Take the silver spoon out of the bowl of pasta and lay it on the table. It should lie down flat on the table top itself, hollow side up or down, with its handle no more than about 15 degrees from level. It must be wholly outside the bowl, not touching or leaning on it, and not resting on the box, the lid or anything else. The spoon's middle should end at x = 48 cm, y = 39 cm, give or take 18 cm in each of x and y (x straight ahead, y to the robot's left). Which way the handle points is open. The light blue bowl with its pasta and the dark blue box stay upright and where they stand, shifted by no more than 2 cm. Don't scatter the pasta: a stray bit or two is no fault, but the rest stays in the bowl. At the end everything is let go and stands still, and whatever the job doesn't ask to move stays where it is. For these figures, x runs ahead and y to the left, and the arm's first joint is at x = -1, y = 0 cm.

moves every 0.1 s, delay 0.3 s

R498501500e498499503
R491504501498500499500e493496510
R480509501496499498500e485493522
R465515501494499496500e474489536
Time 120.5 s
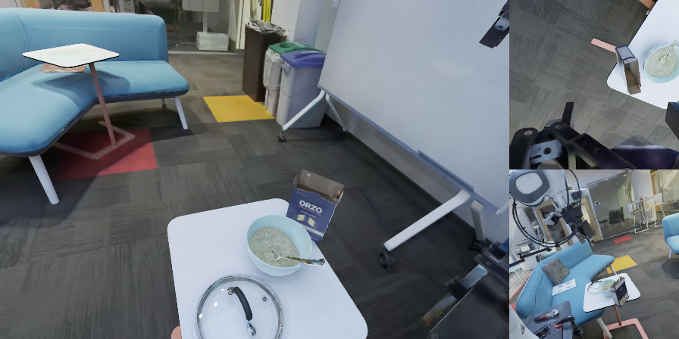C536 R601517372484598510432496427086e687431275

R451523502492499494500e460487550
R438532501490499493500e446488562
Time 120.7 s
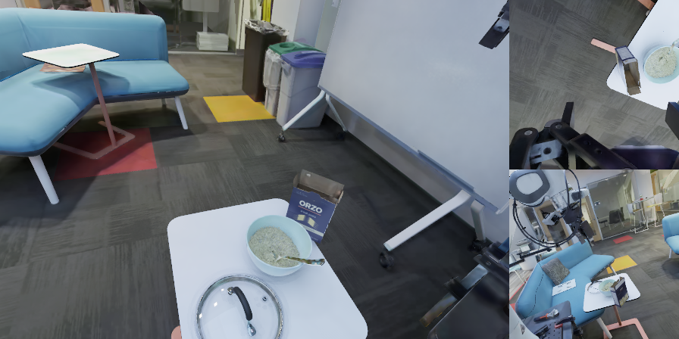C536 R600517372484598509432496426086e687431275

R428543499488499491500e432492569
R421554494487499489500e420500573
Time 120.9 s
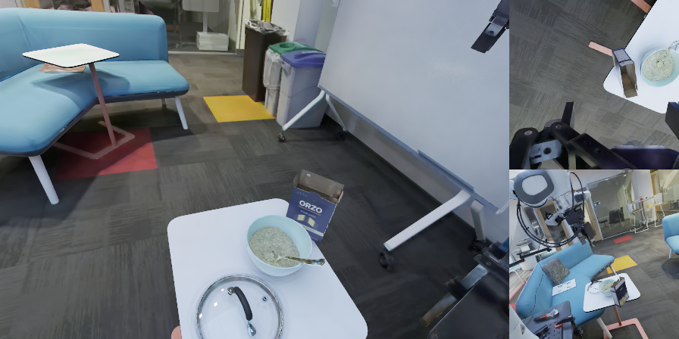C536 R596520371486599507434495425086e684430279

R416564489487499487500e409510573
R415575481487499485500e402522569
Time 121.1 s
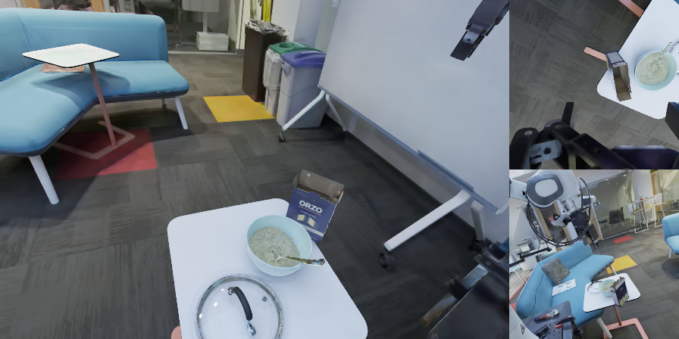C536 R588524370489599502435494424086e678428287

R417583473487499485500e399533562
R423590466488499484500e399544553
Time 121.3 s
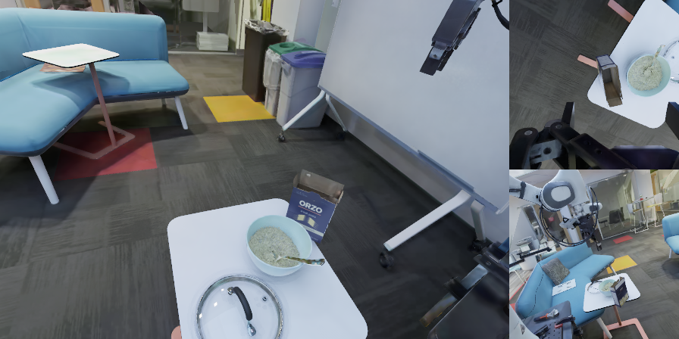C536 R581530369492600498436493424086e671427293

R432593462489499483500e402553542
R442592460491499483500e409559531
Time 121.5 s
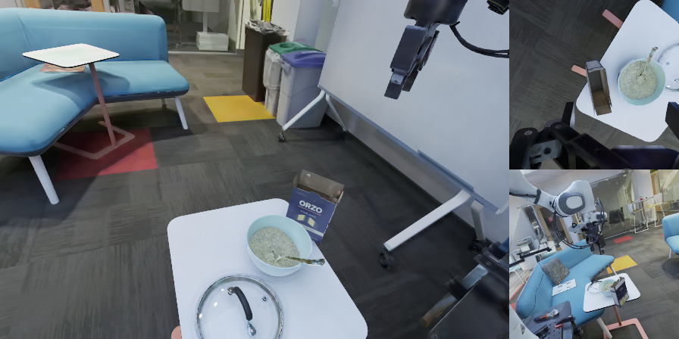C536 R569540366499600493437494423086e658429303

R452588459492500484500e418562522
R462581461494500486500e430561513
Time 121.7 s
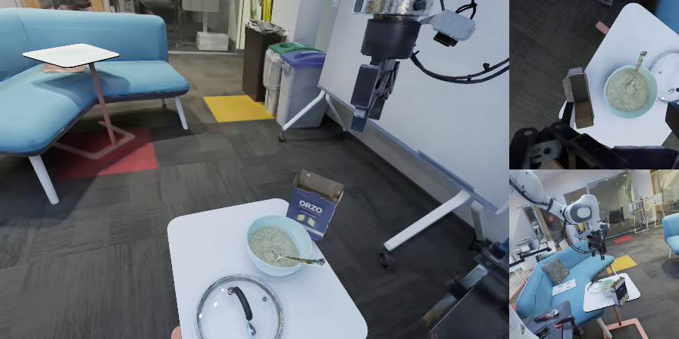C536 R558553359506599487438493422086e644433310

R471569465495501488500e443555507
R480554473497501490500e457546503
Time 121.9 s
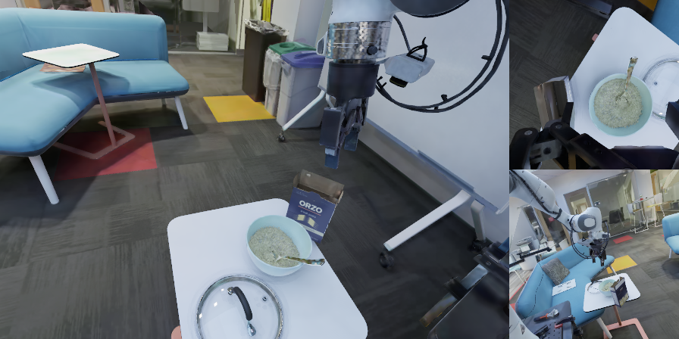C536 R549568352514597483439495421086e631441315

R486534484498502493500e472533502
R491516494499502495500e484519501
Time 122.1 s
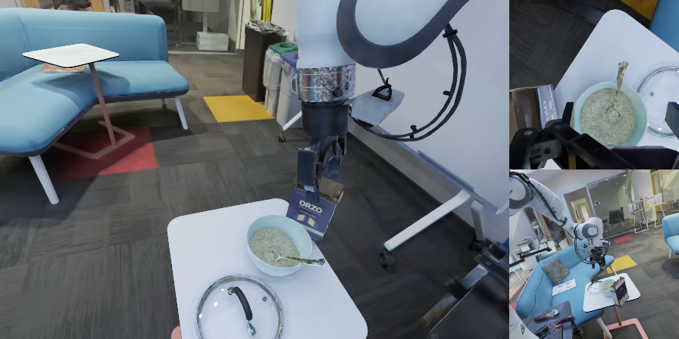C536 R543584343523595479440497420086e618451317

R495502500499503497500
R498496502500503497500
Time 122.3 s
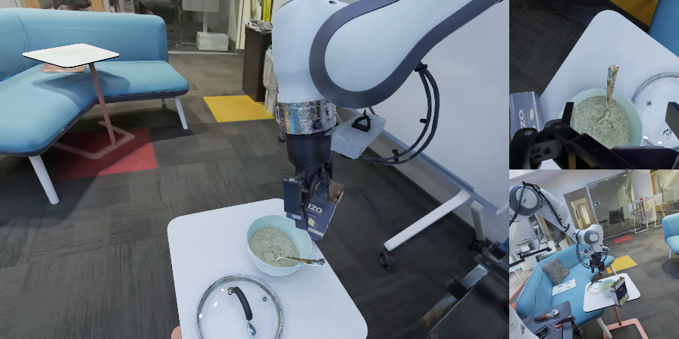C536 R540593338527594478441498419086e611458318

R499494502500503498500
R500495500500503498500
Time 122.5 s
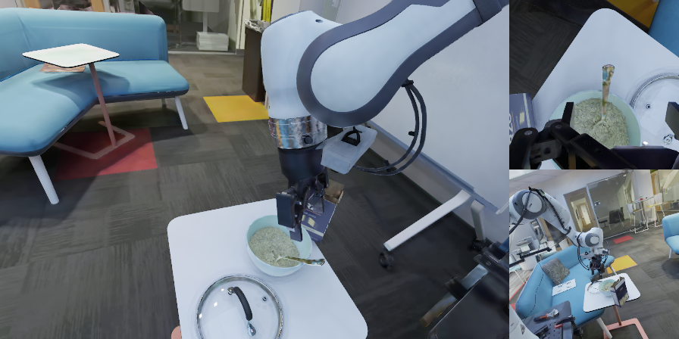C536 R539597337529593478441499419086e609461318

R501496500500502498500
R501497499
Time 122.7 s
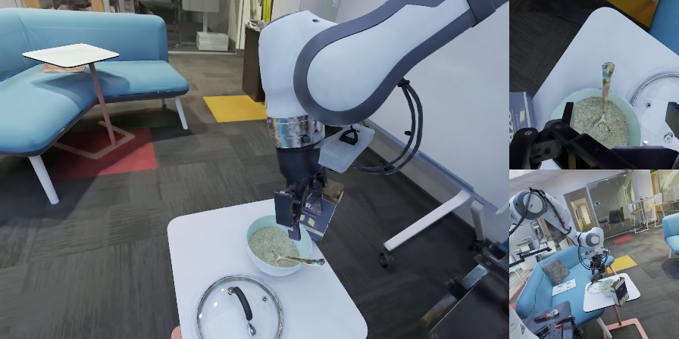C536 R539597337529593478441499419086e609461318

hold
hold
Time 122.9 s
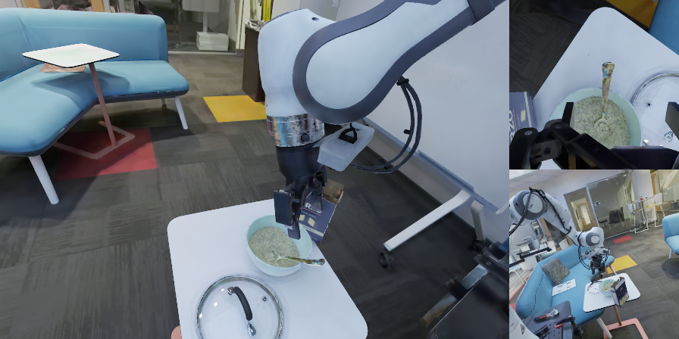C536 R539596337529593478440499420086e609461318

hold
hold
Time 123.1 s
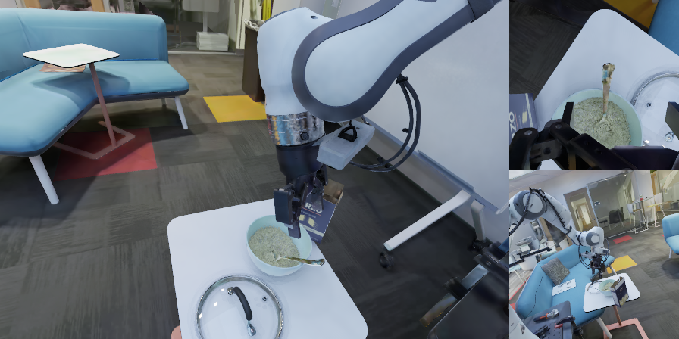C536 R539596337530593477440500420086e609461318

hold
hold
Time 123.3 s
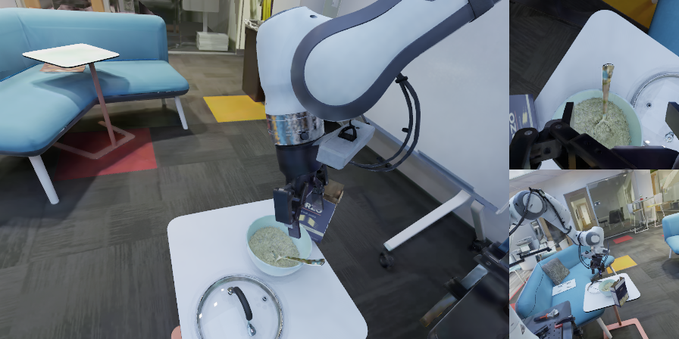C536 R539595337530593477439500420086e608461318

R505513498500500500460
R510526495499499500460
R514539492500498500460
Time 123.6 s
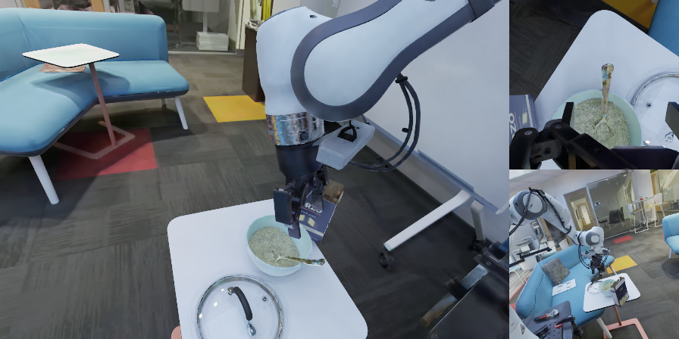C536 R539595337530593478439500420086e608461318

R516547491500497501463
R515547490500497502473
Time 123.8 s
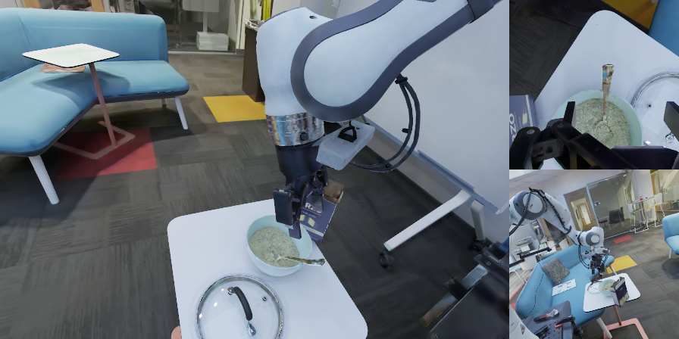C536 R539596337530592477439500420078e608462318

R513542491500497502483
R510534492500497503492
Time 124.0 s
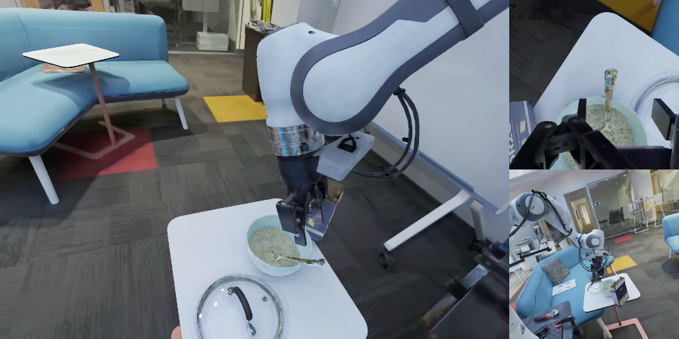C536 R541600336532592477439501421064e607463318

R508528493500497503500
R506520495500497503500
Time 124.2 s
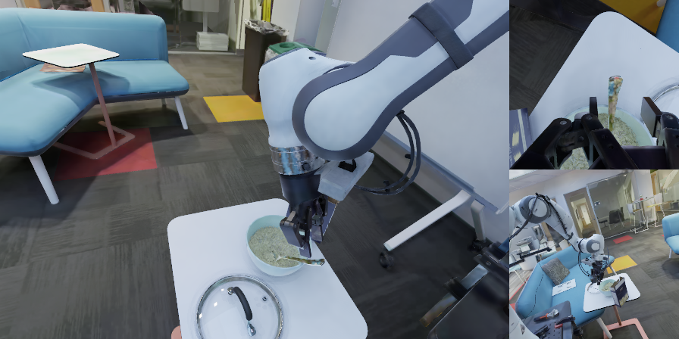C536 R544608334533592477440502420040e605466318

R504514496499497503500
R502509497499497504500
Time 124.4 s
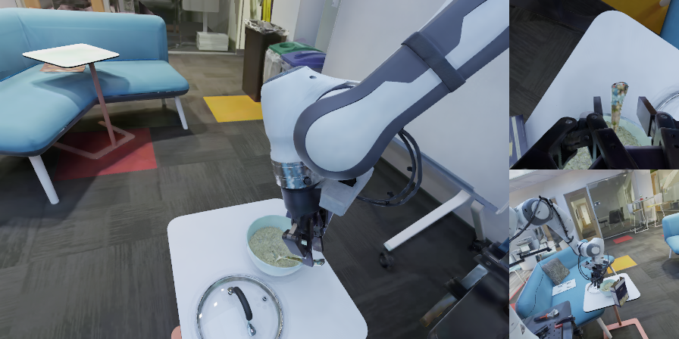C536 R546614334533592478440502420036e604469318

R501506498499498504500
R501504498499498504494
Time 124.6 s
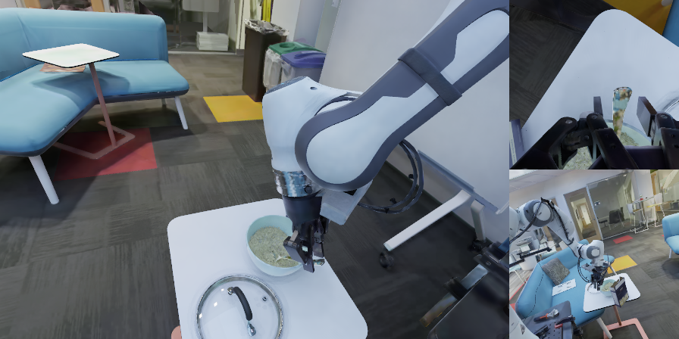C536 R547617333533592478440502420036e603470318

R501503498499498503494
R501502498499497503500
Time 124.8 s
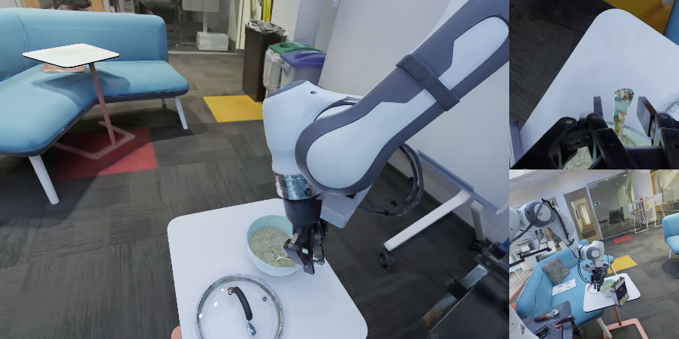C536 R547618333533592478440502420036e603470318

R501502498499497503500
R501502498499497503500
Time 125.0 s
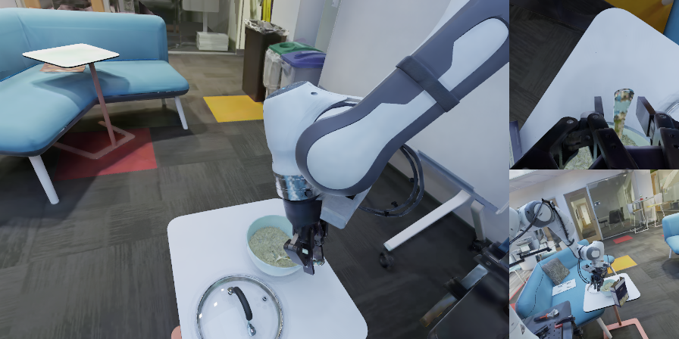C536 R547618333533592478440502420035e603470318

R501502498499498503500
R501500497
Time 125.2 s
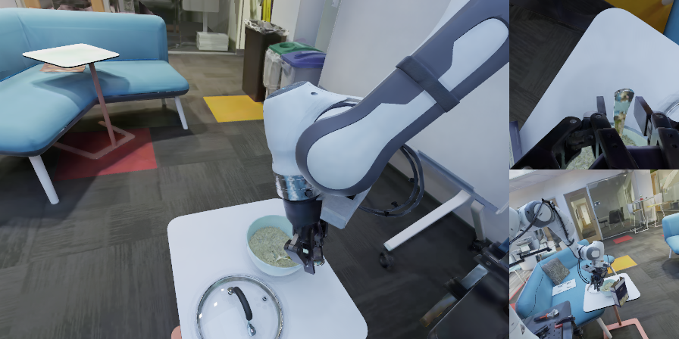C536 R547618333533592478440502420030e603470318

R501499498
R500497499
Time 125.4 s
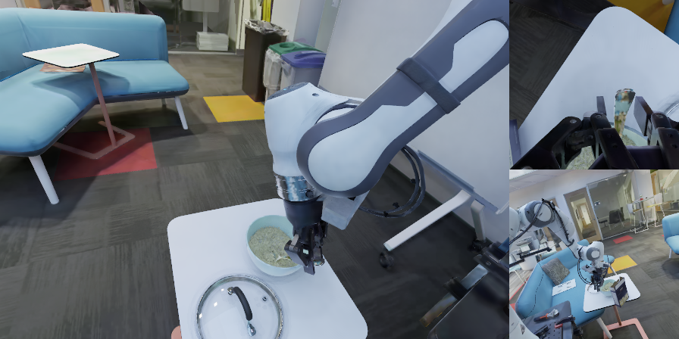C536 R547619333532592478441501419030e603470318

R500496500
R500496500500500500470
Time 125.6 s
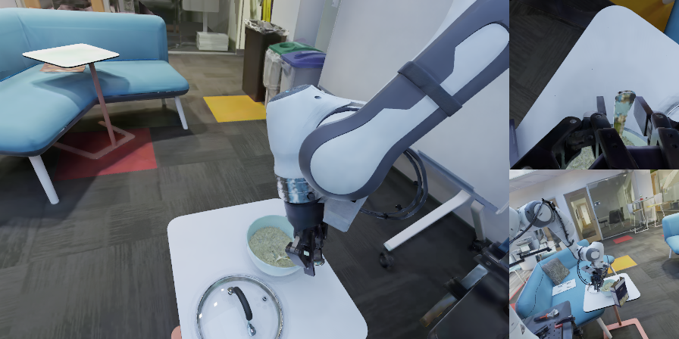C536 R547619332531593478442501419030e603470319

R501497500500500500470
R501498499500500500473
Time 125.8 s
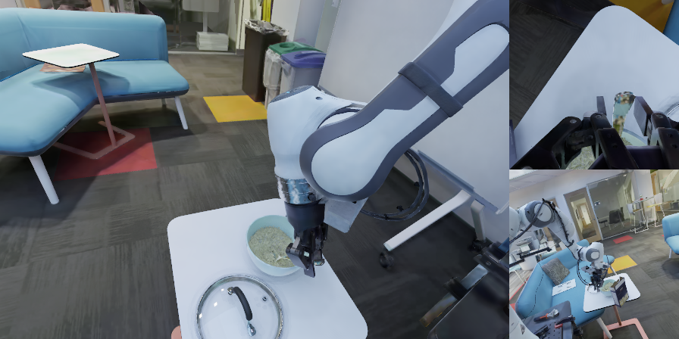C536 R547620332531593478442500419030e603470319

R501499499500500500483
R501500500500500500486
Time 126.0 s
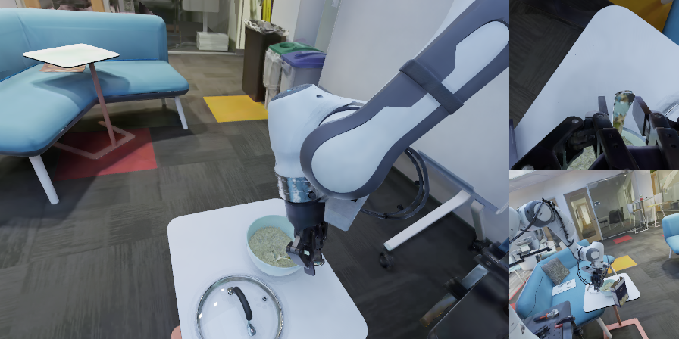C536 R547619332530593478442500419028e603470319

R500500500500500500486
R500501500500500500486
